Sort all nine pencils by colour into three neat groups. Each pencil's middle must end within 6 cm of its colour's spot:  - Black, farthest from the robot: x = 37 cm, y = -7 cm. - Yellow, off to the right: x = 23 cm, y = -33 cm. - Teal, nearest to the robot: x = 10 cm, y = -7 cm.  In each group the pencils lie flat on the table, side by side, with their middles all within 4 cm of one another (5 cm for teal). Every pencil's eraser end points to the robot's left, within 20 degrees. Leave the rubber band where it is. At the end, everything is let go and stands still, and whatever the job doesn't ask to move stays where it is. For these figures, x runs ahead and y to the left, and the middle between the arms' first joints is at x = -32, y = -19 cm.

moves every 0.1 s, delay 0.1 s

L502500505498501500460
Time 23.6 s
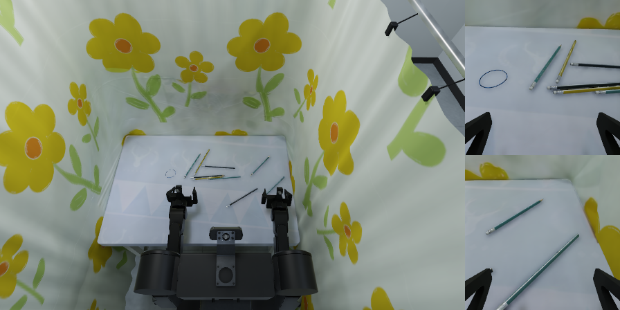C557 R557802390502537593600500498099e565798270 L441801393503536593600498498099e429799273

R499497501 L503499510496502500460
R499497501 L507495523492505501460
R500497501 L511494534489507501464
R500498501 L510491541488507502480
R500498501 L511496540486508503494
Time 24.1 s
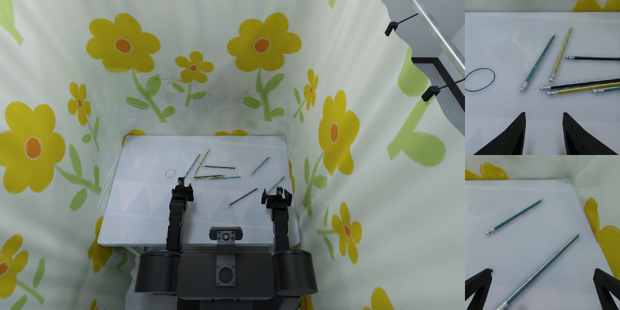C557 R557802390502537593600500498099e565798270 L444802400508552585600498492030e427798284

L508498526493505502500
L506499526492504502500
L510506527485507503500
L508497529492505502500
L504491532494504503500
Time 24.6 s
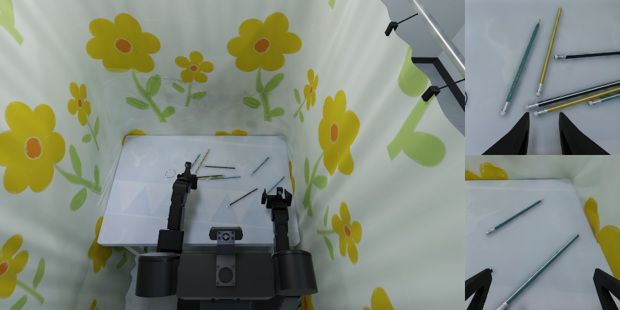C557 R557802390502537593600500498099e565798270 L450803413515569570598498481027e426794306

L509504528486506504500
L507504525490505502500
L508495531492505502500
L510503530487506504500
L508504524491504503500
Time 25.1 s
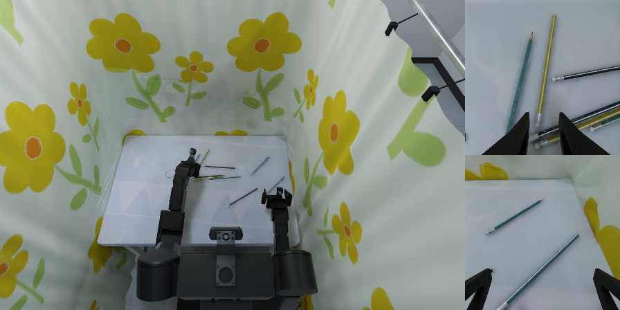C557 R557802390502537593600500498099e565798270 L453804425516582555596500473027e426785324

L509498525492504502500
L514507523488506503500
L516508528487506504500
L515502528490506504500
L510504515493503502500
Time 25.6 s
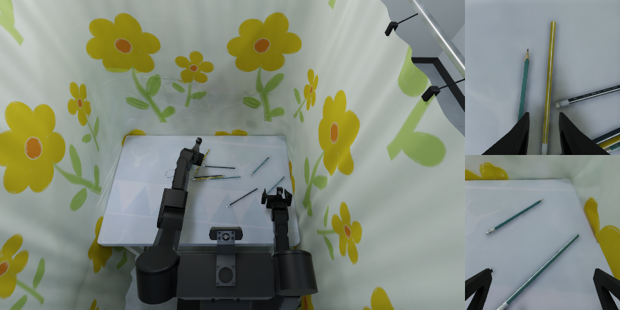C557 R557802390502537593600500498099e565798270 L456805438514591539594501465027e428771343

L507511508494502502500
L507514508494503502500
L508511509494503503500
L508499509498502502500
L507501505
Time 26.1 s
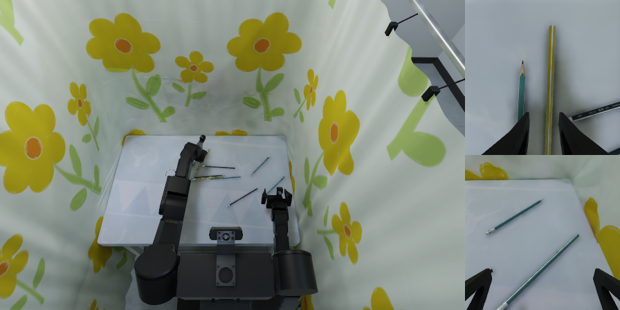C557 R557802390502537593600500498099e565798270 L457810443511595529592501462027e431760352

L505506502
L505507502498501501500
L506504504
L507498504
L507499503
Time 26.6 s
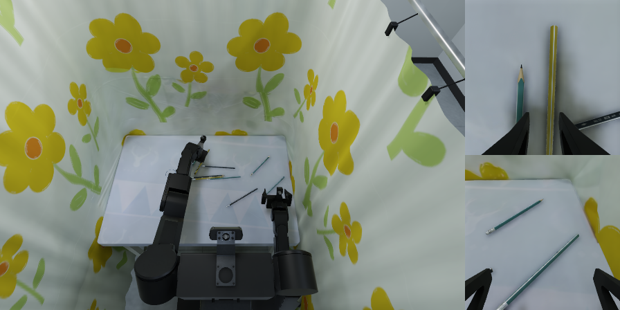C557 R557802390502537593600500498099e565798270 L458813443511595528592501462027e432757354

L506502502
L506500502
L506496503
L506494503
L506494504
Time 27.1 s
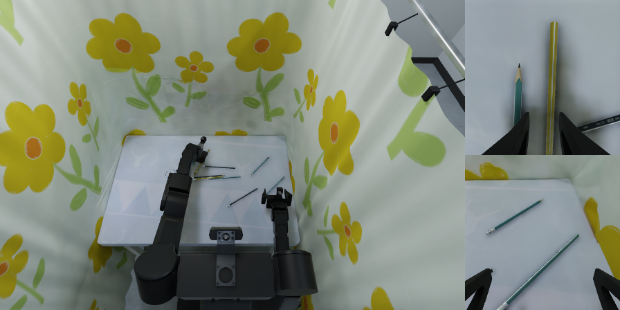C557 R557802390502537593600500498099e565798270 L458815443510596527592501462027e432757355

L507494504
L505494503
L503497501
L500500500
hold
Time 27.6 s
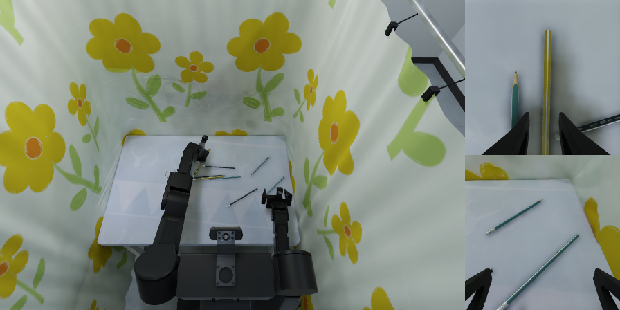C557 R557802390502537593600500498099e565798270 L459814444511595528592501461027e433756355

L501507499501501500500
L502512499502502499500
L501511496
L499512495499500500500
L499511497501500500500
L499514495
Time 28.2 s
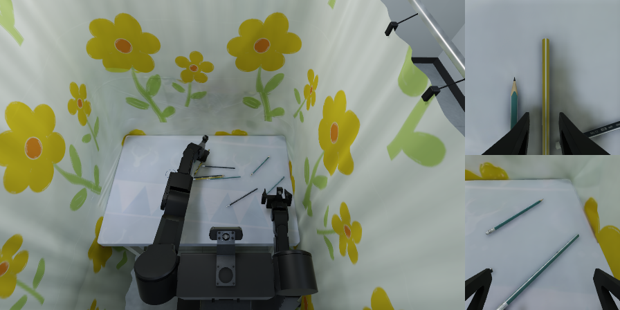C557 R557802390502537593600500498099e565798270 L460814446512594532591502459027e433756355

L498516493499499500500
L498518491
L499518490
L498517490
L499516490
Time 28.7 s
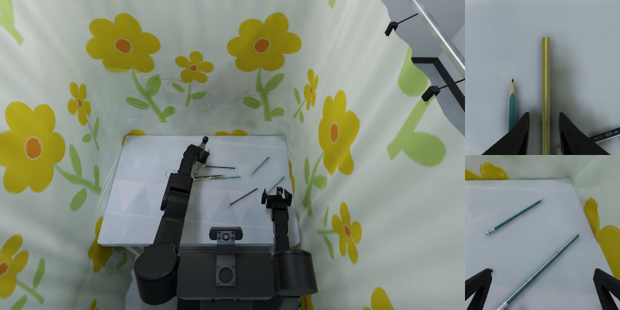C557 R557802390502537593600500498099e565798270 L460816445513593534591503459027e433757355

L499515491
L498514492
L498511493
L498509494
L498510494
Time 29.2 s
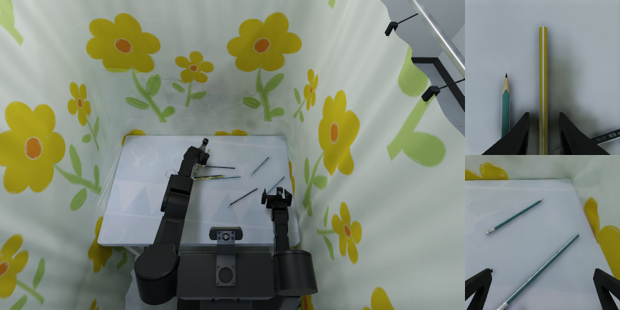C557 R557802390502537593600500498099e565798270 L460819444513594533591502459027e433758354

L498509494
L498509494
L498509495
L498507495
L498507495
L499507496
L500506496
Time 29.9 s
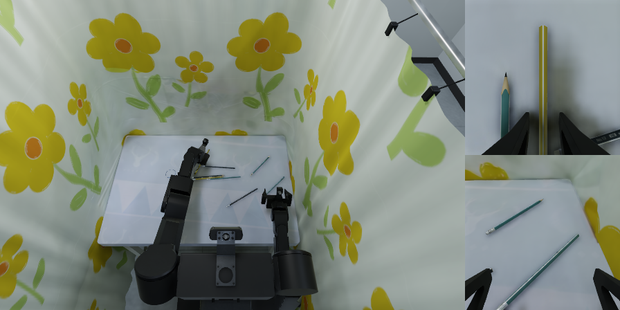C557 R557802390502537593600500498099e565798270 L460819444512593534591503459027e433759354

L499507496
L499507496
L499506496
L499506496
L499506496
L499506496
L499506496
L500507496499500500481
L500507496499500500481
L498506496499499501481
L493505497499498501492
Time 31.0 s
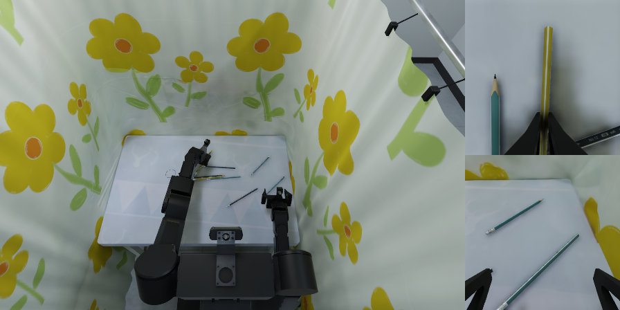C557 R557802390502537593600500498099e565798270 L462819443514593533590502457006e434760353

L493497499499498501494
L493488502499499501494
L495481503500499500494
L497474505
L511471502504501500494
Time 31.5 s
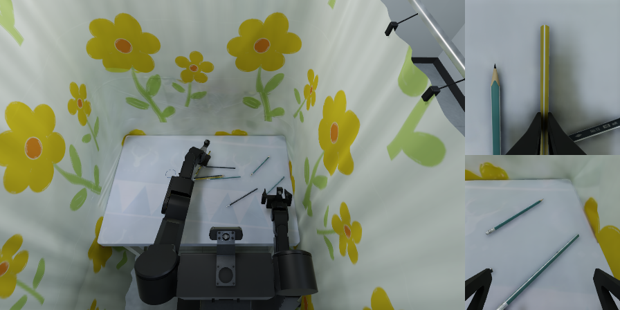C557 R557802390502537593600500498099e565798270 L461819441510595529591503458006e434761352

L525469499505502500494
L525472501506502499494
L534476499505505498494
L536479495504506500494
L539480493505507500494
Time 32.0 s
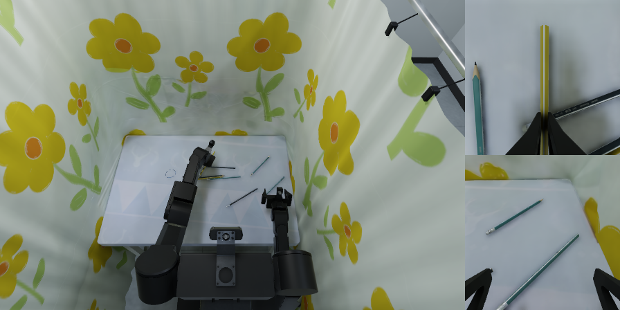C557 R557802390502537593600500498099e565798270 L469813436510595530589505455006e436767348

L543483491505510500494
L541483492504511501494
L539482493504511501494e508497503
L539483493505513500494e505496504
L537485491505515501494
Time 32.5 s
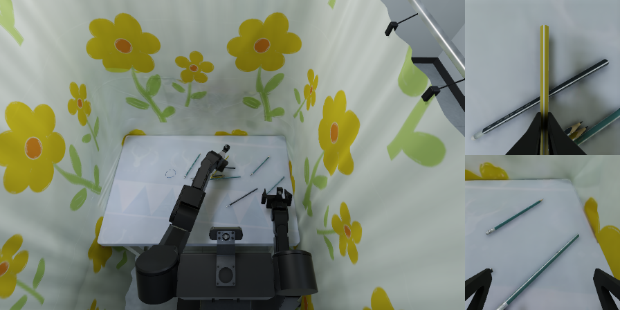C557 R557802390502537593600500498099e565798270 L487811429513594530580507441006e442770346

L531487492503512500494
L536487492503514499494
L539486491503517499494
L528486496503511499494
L527486498503512499494e502487511
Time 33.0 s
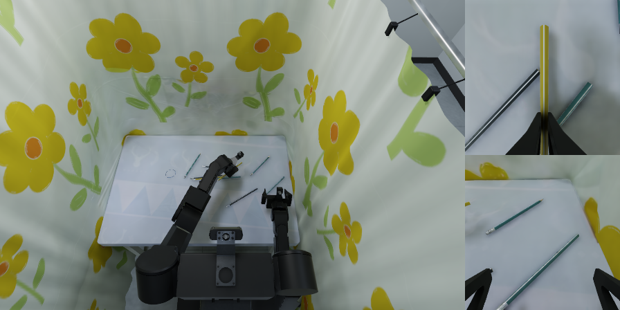C557 R557802390502537593600500498099e565798270 L502811422518594527563510423006e445770346

L530487495504517499494e501483514
L528486498505519502494
L526483501504518500494
L526484502504517500494
L530485499504517500494
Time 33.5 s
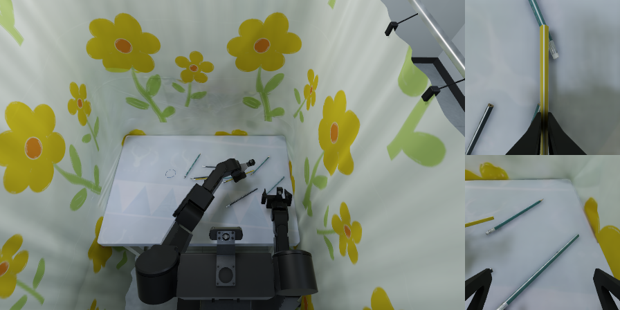C557 R557802390502537593600500498099e565798270 L515813415527594521537510408006e447766350

L528487500504516500494
L523488502505515500494
L517489505505513501494e508474517
L516490505504512501494e508474516
L512491507505510501494
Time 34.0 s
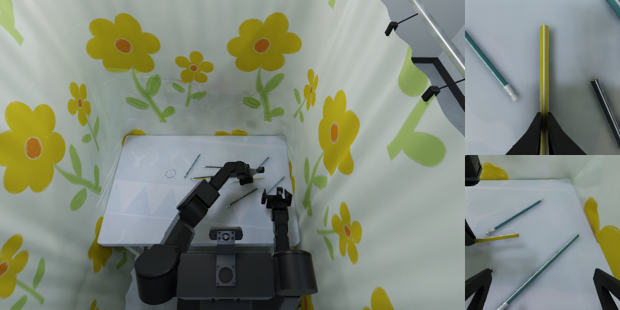C557 R557802390502537593600500498099e565798270 L527815410533593515511512401006e452760354

L511492508506507500494
L508491506504505501494
L505490508504503501494
L507489511505502499494
L506489510505502500494
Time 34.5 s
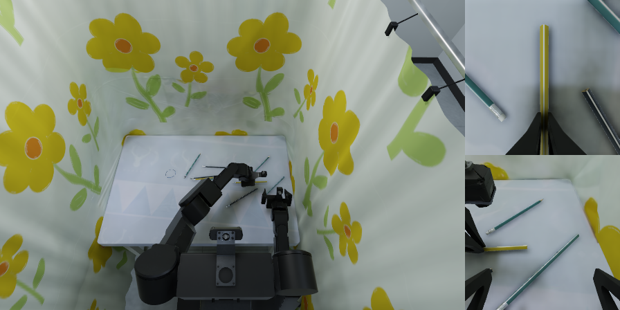C557 R557802390502537593600500498099e565798270 L529819409534593514502515401006e455757356

L505490510505502500494e502486508
L505491510505502500494e501486508
L500494509504501501494
L499493509503500500494
L499492509
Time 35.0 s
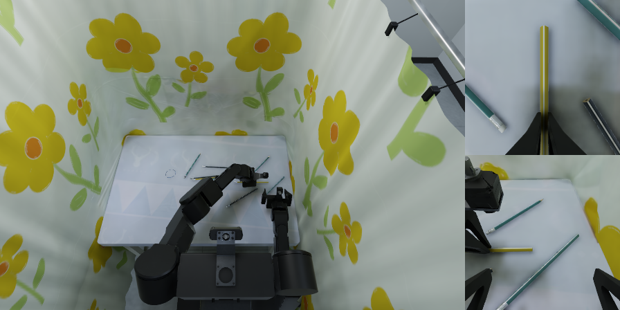C557 R557802390502537593600500498099e565798270 L532819409535592517499518402006e456755357

L499491509
L499491509
L499491509
L499491509
L499491509
L499491509
L499491509
L499491509
L499491509
L499491509
L499491509
L499491509503500501514
L499491509503500501506
L499491508
L500493505
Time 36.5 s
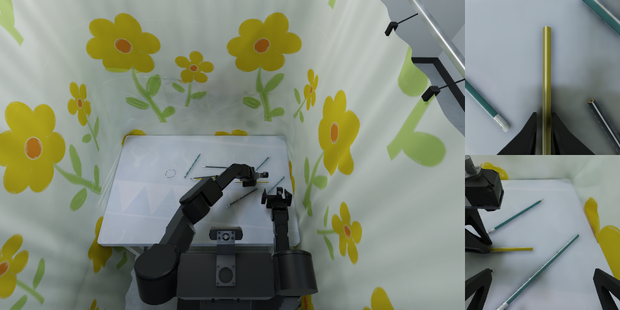C557 R557802390502537593600500498099e565798270 L532819410535592518499519402013e456755357

L500493506
L500493506
L500495504
L501491502500499499500
L501486502499498498500
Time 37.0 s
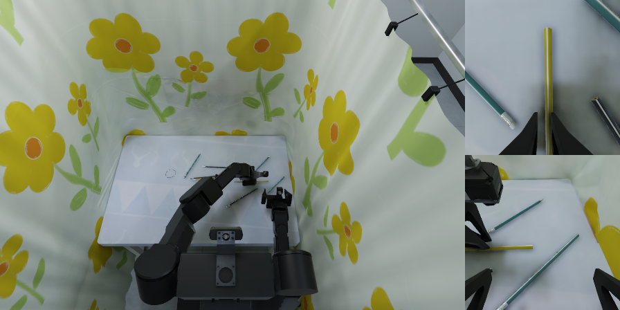C557 R557802390502537593600500498099e565798270 L531818411534592519499520402012e456754357

L503483506498493494516
L504483511497488492516
L503489512496486490509
L504495510495485489500
L504499509495484489500
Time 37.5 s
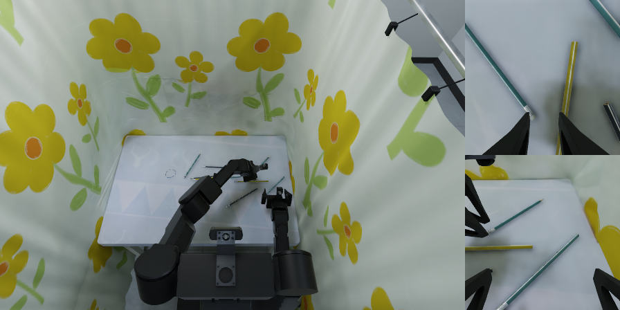C557 R557802390502537593600500498099e565798270 L532811416539589522517517403027e455754357

L504505505494484489500
L505510502494485489500e499511493
L507509502495485489500e500511493
L504508504498486491500
L506509502497486489500
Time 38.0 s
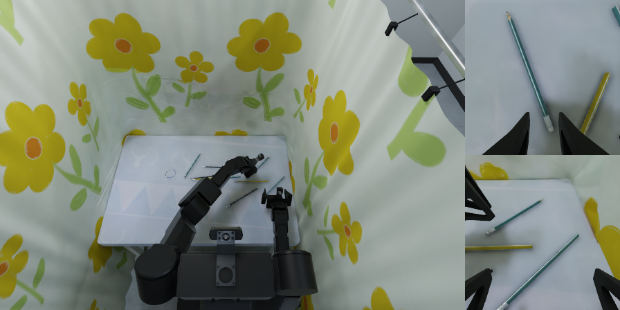C557 R557802390502537593600500498099e565798270 L532809424546583532547508412027e455757355

L507509499497487489500
L510505500498488490500
L512503499499490491500
L511504498499491491500
L509506498499492492500e503505496
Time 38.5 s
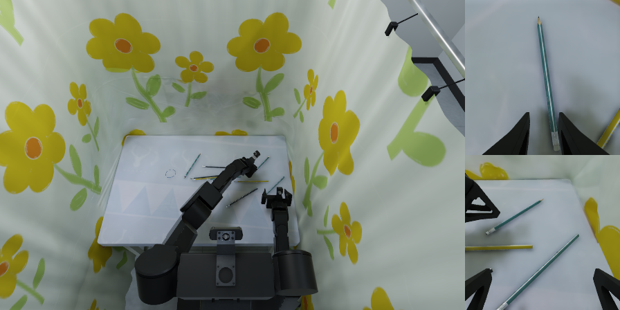C557 R557802390502537593600500498099e565798270 L533811428548577543566500425027e456762352

L507508497498493493500e502503497
L503510497500496498500
L503508499499496497500
L503512495498498497500
L504513493497499498500
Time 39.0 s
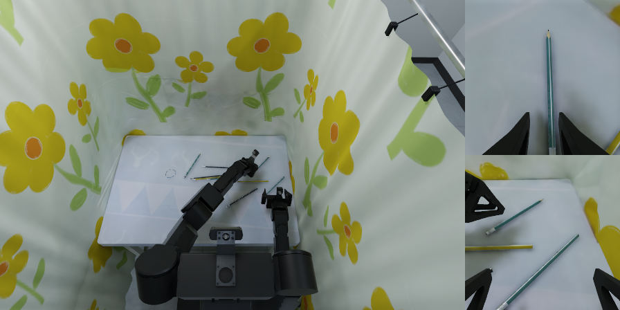C557 R557802390502537593600500498099e565798270 L534812430550572549573495432027e457763351

L504511493497499499500
L505509493
L506506493
L505506493
L504506494
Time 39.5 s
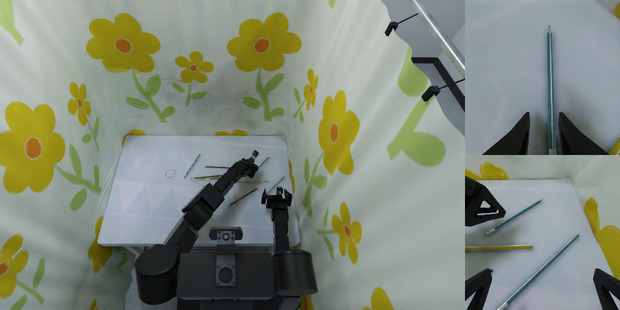C557 R557802390502537593600500498099e565798270 L534813430550572548574495432027e458763351

L504505494
L502503497
hold
hold
hold
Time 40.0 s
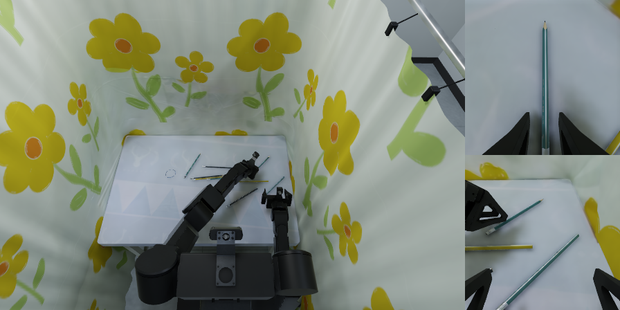C557 R557802390502537593600500498099e565798270 L535815428550572547574493433027e458764350

hold
L501500499500500498500
L503501498
L501506497503499499500
L501509498508499499500
L501511496509501500500
L500509496508501500500
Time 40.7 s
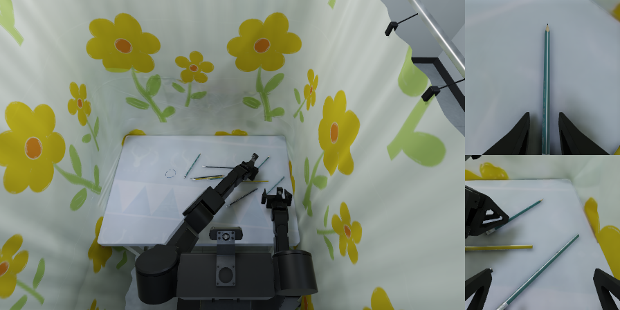C557 R557802390502537593600500498099e565798270 L536817428552567553575494434027e458766349

L498506498506501501500
L498506497502501502500e495497503
L496505499e495495505
L495505500502503503500
L494506499
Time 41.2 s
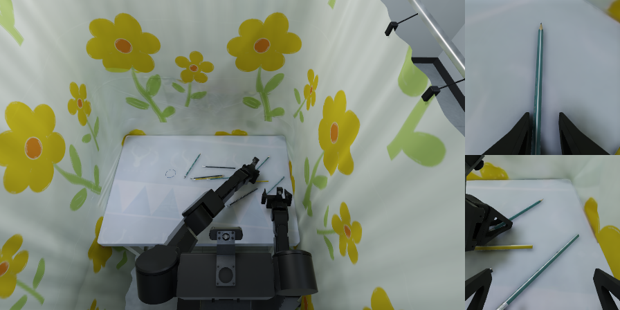C557 R557802390502537593600500498099e565798270 L537819427553563556575496434027e458767348

L493507500
L494507500
L494507500
L493507500
L493507500
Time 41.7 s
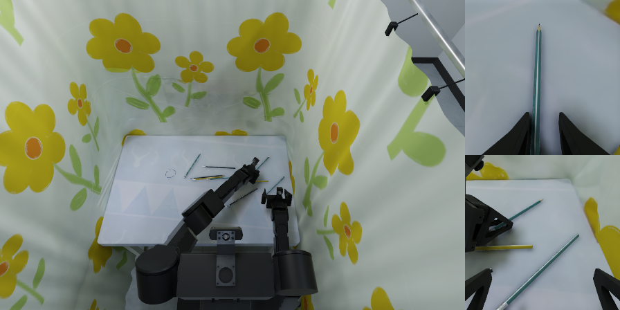C557 R557802390502537593600500498099e565798270 L538819427554562557574496433027e457767348

L493506500
L493506500
L493506500
L494506500
L494506500
L494506500
L494506500
L494506500
L494506500500500502481
L493506500500500502481
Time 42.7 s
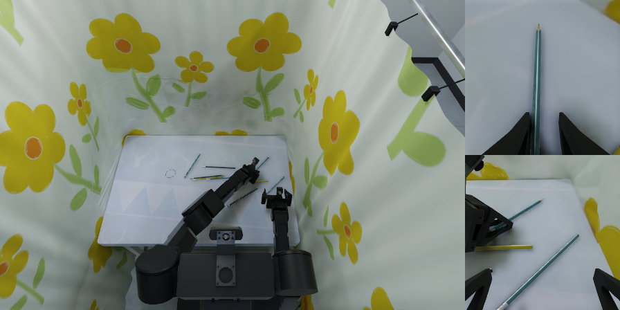C557 R557802390502537593600500498099e565798270 L537819427554562557574497433022e457767348

L496506498499500502481
L500506496499501502493
L502498495499501502494
L505489495499501502494
L492480491501505500494
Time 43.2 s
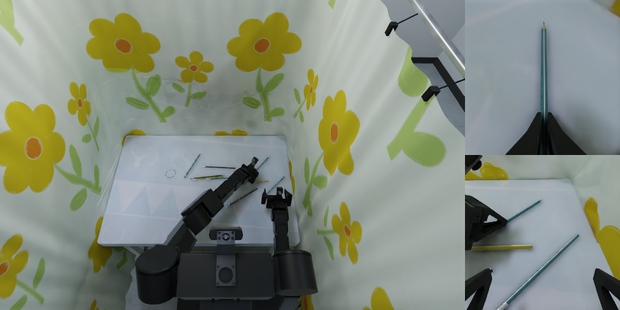C557 R557802390502537593600500498099e565798270 L536819427552564556575498434006e455767348

L477474487502509499494e454506498
L464478488503509499494e445504497
L464482489504510500494
L474483484502511498494
L488487487501507498494
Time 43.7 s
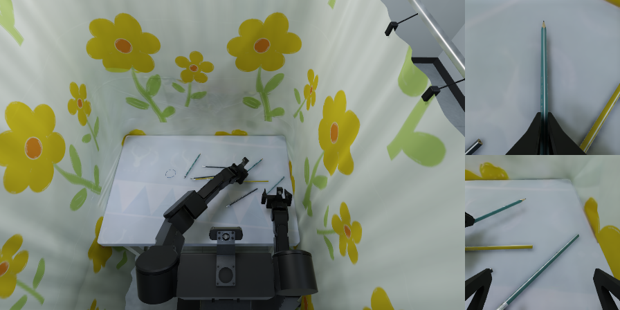C557 R557802390502537593600500498099e565798270 L521813421558566548565499424006e436768347

L485488488502507498494
L477490485501510498494
L465492485501509500494
L473495493502504500494
L480494490502506499494
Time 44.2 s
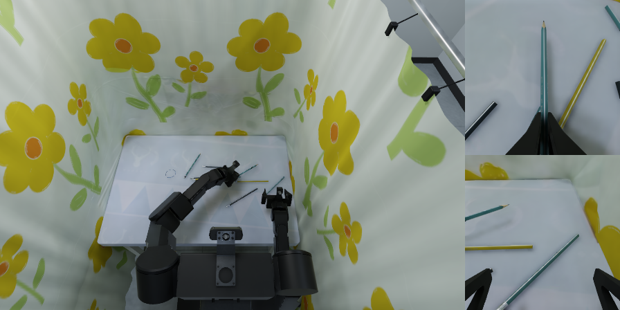C557 R557802390502537593600500498099e565798270 L508811415564566540554499416006e422767344

L482491483501510498494
L471490484501510498494
L472496493501505500494
L475497492501505501494e481497492
L480493485502510499494e480496491
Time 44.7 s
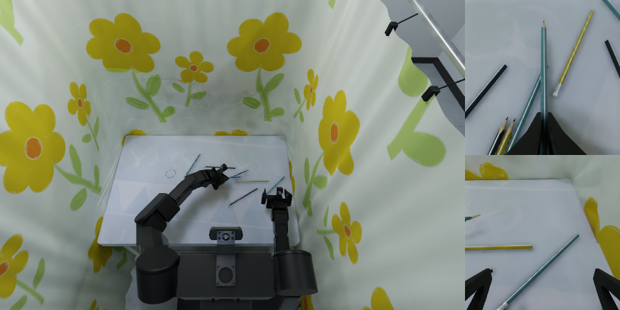C557 R557802390502537593600500498099e565798270 L496810409569566531542498409006e409764340

L472492486502509498494
L471495496501504500494
L472495496502504500494
L477491490502509498494
L468493489502509500494
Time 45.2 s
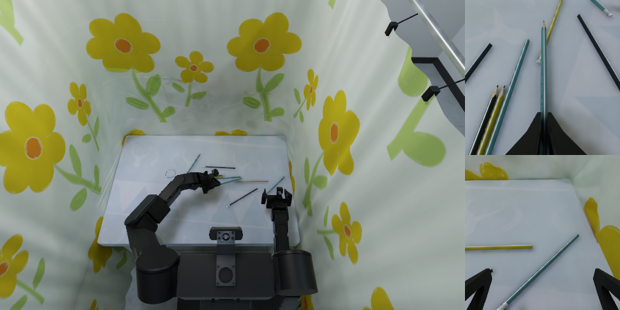C557 R557802390502537593600500498099e565798270 L485810401574564519527498404006e400762337

L473495498502504501494
L475495498502505501494
L476494493502509499494
L472494496503507501494
L464498499502505502494
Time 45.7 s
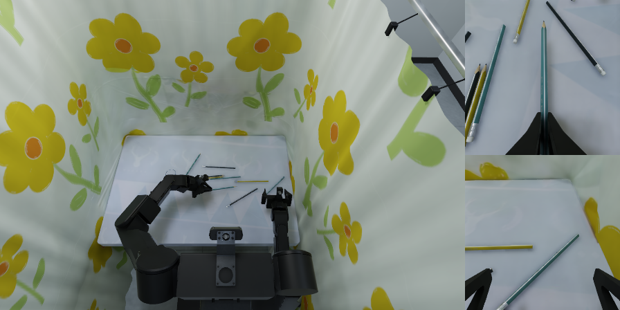C557 R557802390502537593600500498099e565798270 L473811394577563508513497401006e393757334

L470498495502507501494
L479497499502505501494
L483498500502504501494
L486499501502504500494
L487499502502503500494
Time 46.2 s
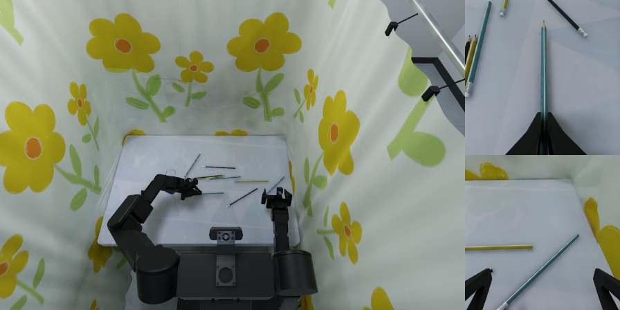C557 R557802390502537593600500498099e565798270 L461814389577563501502498400006e388754333

L489498504
L493498505
L496499505
L497500504502501500494
L498501503
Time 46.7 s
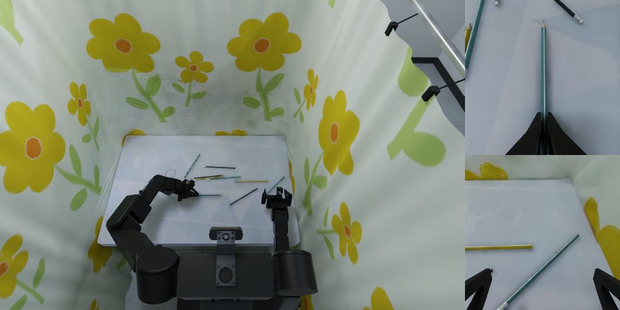C557 R557802390502537593600500498099e565798270 L457816389577563500501499400006e387753333

L499499504
L501500504
L502501504
L502500503
L504497503
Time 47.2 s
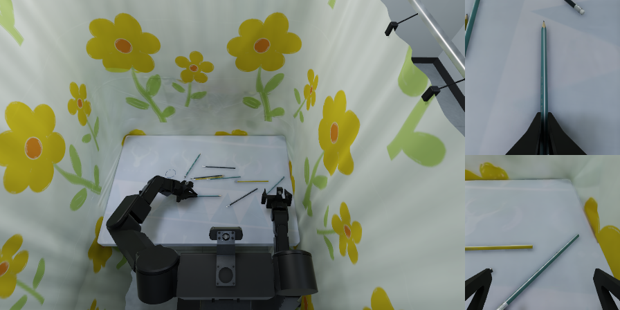C557 R557802390502537593600500498099e565798270 L455818388577564500501499400006e387753333

L504497503
L504497503
L504497503
L504497503
L504497503
L504497503
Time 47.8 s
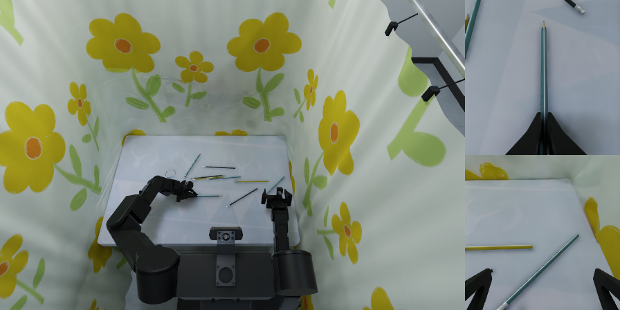C557 R557802390502537593600500498099e565798270 L455818389577564500501499400006e388753333

L503497502
L501497501
L500497501
L499498502
L499498502
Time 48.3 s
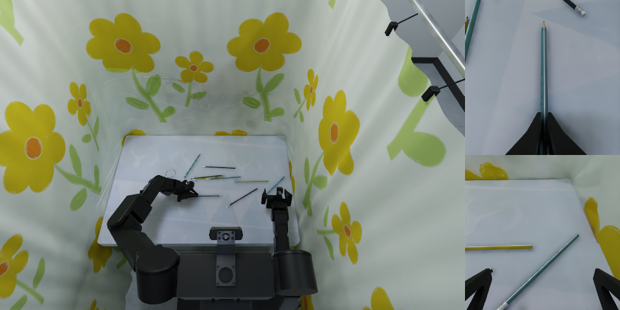C557 R557802390502537593600500498099e565798270 L456818389577564500500499400006e388753333

hold
hold
hold
R499500503498499498500
R498500506497498497500
R495497517494496493500
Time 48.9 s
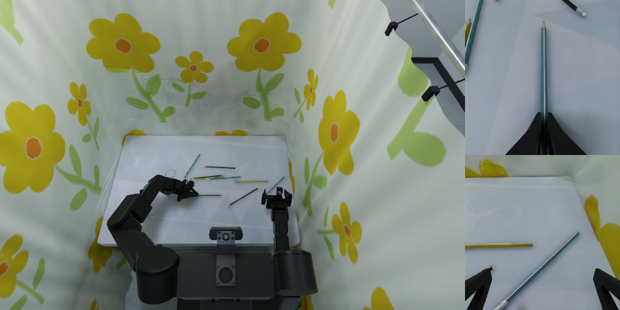C557 R557803390501538592600500498099e565798271 L456818389577563500500500400006e388753333

R494497524491494489500
R495497530490494487500 L500500500500501500514
R496501530488494486500 L500500499500501500506
R492502533487494488500 L501492501
R494502534486495488500 L502484502
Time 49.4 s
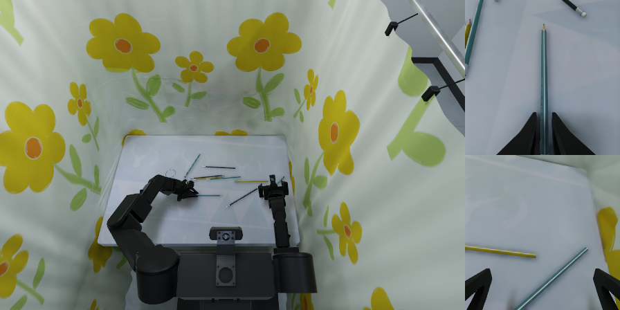C557 R553802402501556583598483510099e569797288 L456818389577564500500500400013e388753334

R494501535487495489500 L514478509500500501513
R495502534487496489500 L524476514499499502514
R498504524490498492500 L522482512500500500509
R498504521491498494500 L531488510500500500500
R497506521489497494500 L532494510499498502500
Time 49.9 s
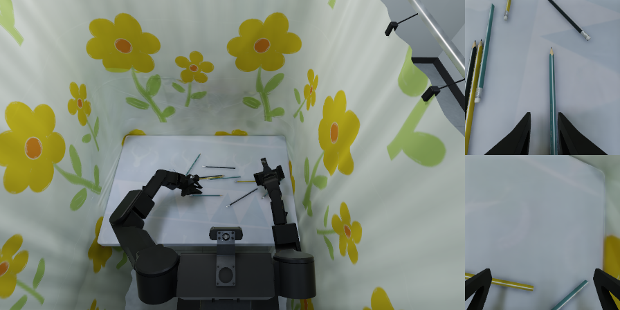C557 R550801416506571570593471522099e571791311 L463811393574567499502496400025e391751337

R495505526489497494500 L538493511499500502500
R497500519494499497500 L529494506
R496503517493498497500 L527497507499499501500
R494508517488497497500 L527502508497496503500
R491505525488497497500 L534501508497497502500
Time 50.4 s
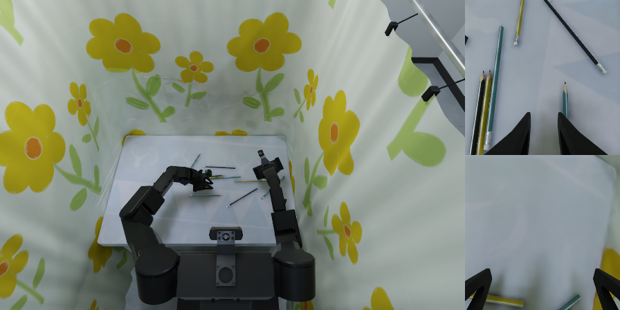C557 R550803425510581558590467530099e570784324 L477808398571570500506494400025e399753343

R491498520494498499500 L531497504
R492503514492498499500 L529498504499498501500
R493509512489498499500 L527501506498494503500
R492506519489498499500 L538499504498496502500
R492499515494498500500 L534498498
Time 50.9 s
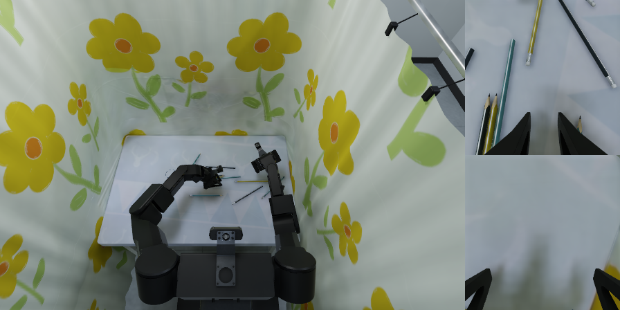C557 R548804434511588546587469538099e568775337 L490809402567574504515491402025e407755347

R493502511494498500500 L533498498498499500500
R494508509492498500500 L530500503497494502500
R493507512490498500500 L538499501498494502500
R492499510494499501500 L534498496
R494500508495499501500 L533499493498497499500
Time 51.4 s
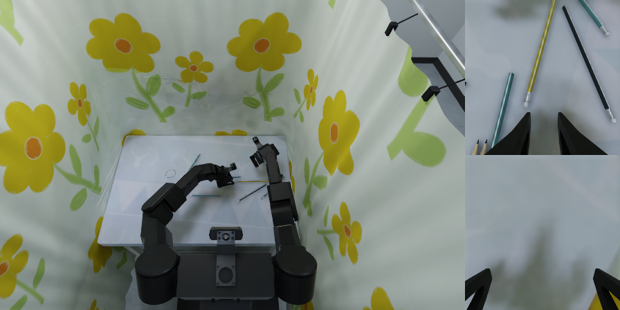C557 R547803440511593536586473543099e565765347 L505808404564576507524489404025e418758350

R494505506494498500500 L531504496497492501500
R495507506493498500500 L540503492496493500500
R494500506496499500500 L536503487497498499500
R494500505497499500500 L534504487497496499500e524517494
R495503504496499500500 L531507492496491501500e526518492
